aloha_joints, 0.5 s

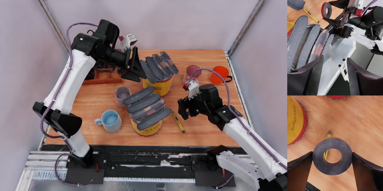R joints 24 54 41 -30 -8 -8, 237 -179 132, 58 42 -69, 57 -82 -2, 71. L joints -24 102 121 -76 47 -26, 266 36 344, 2 -82 -57, -24 -56 79, 46. Camera -118 12 854, 51 2 -86, 2 -100 -2
[-0.424, 1.772, 2.104, -1.329, 0.825, -0.446, 0.53, 0.412, 0.946, 0.707, -0.529, -0.147, -0.138, 0.82]

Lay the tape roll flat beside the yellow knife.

[-0.399, 1.774, 2.103, -1.334, 0.830, -0.436, 0.53, 0.372, 1.022, 0.588, -0.465, -0.031, -0.064, 0.36]
